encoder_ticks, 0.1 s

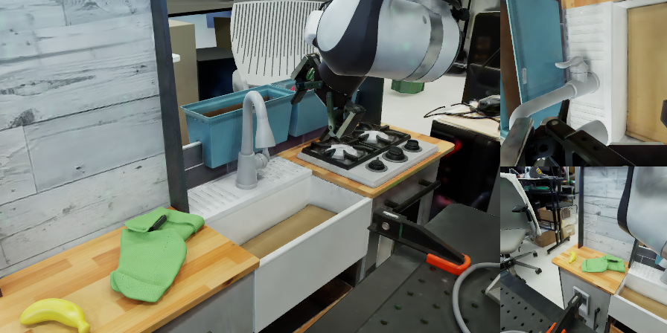R joints -51 54 20 -109 -13 190 -114, 642 -333 175, 55 -9 -83, -83 6 -56, 84. Camera 150 290 459, 65 -62 -43, -69 -72 0
1473,2658,2275,811,1899,4209,754,84

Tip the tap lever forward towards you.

1455,2711,2266,852,1853,4250,731,84
